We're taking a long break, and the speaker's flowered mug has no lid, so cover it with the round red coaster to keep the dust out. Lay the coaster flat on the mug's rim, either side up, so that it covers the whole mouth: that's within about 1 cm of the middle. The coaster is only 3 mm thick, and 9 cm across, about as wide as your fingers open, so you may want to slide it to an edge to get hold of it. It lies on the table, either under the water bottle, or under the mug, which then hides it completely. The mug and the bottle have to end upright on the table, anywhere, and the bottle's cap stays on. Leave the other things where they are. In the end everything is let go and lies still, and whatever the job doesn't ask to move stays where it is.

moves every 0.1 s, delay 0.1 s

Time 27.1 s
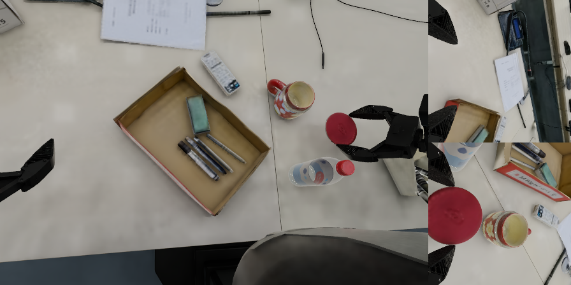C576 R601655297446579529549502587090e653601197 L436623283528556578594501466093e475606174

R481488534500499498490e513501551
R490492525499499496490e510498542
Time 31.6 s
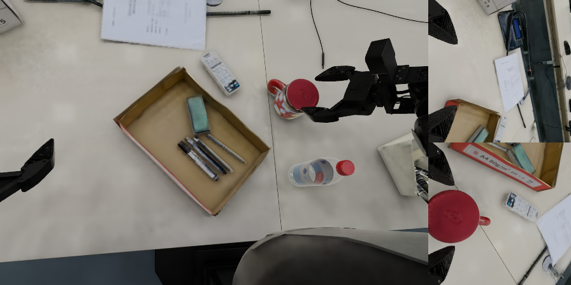C576 R581652315448581528548501588092e650605226 L436623283528556578594501466093e475606174

R536457483e519488484
R530463485e516489485
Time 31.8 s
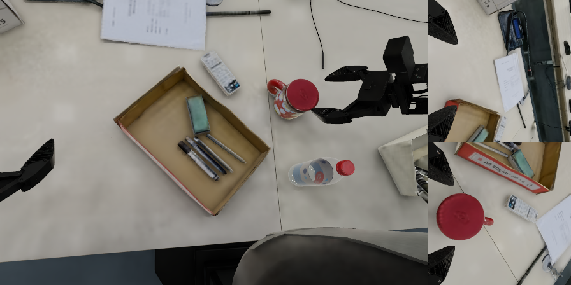C576 R590642311448581528548501588092e654603223 L436623283528556578594501466093e475606174

R514483493e508495493
R504496498
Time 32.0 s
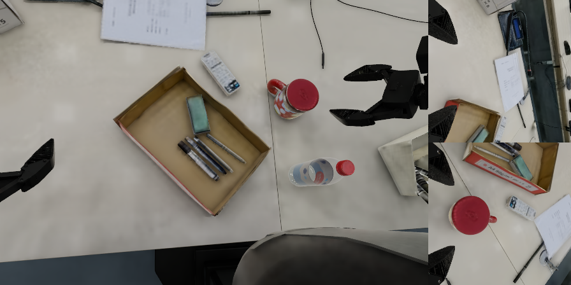C576 R592639310448581529549500587092e655602222 L436623283528556578594501466093e475606174

hold
hold
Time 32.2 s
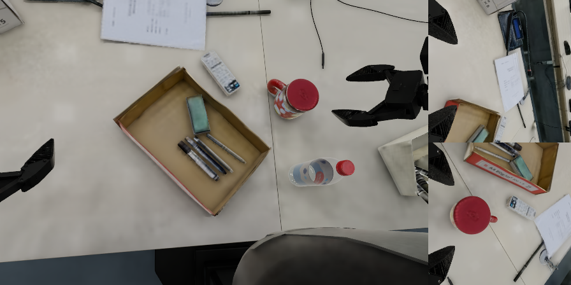C576 R592639310448581529549500587092e655602222 L436623283528556578594501466093e475606174

hold
hold
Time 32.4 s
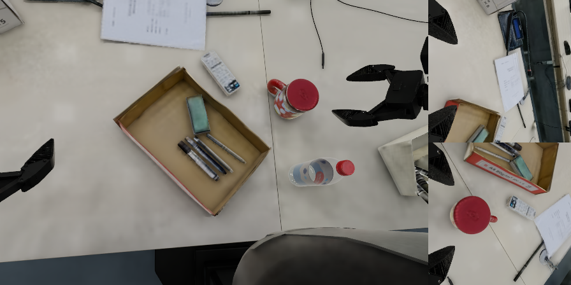C576 R592639310448581529549500587092e656602222 L436623283528556578594501466093e475606174

hold
hold
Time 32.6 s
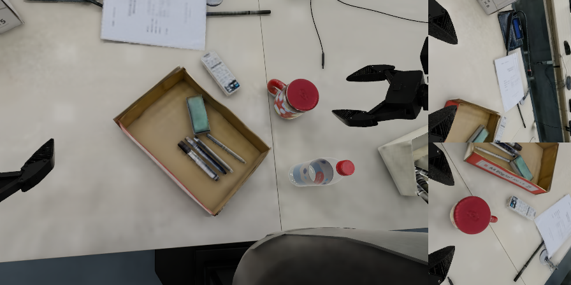C576 R592639310448581529549500587092e656602222 L436623283528556578594501466093e475606174

hold
hold
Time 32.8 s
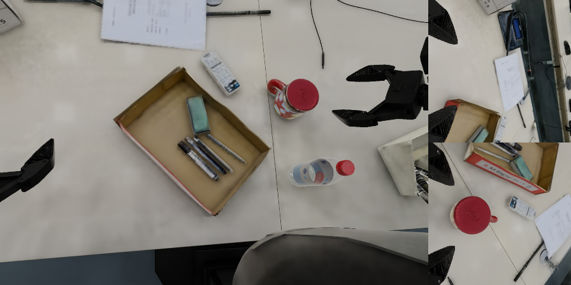C576 R592639310448581529549500587092e656602222 L436623283528556578594501466093e475606174

hold
hold
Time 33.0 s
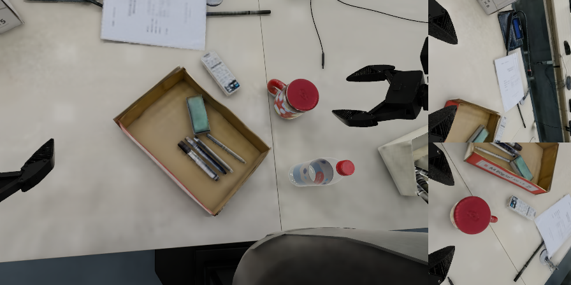C576 R592639310448581529549500587092e656602222 L436623283528556578594501466093e475606174

hold
hold
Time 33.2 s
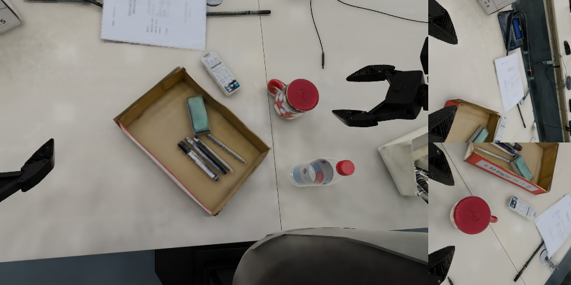C576 R592639310448581529549500587092e656602222 L436623283528556578594501466093e475606174

done
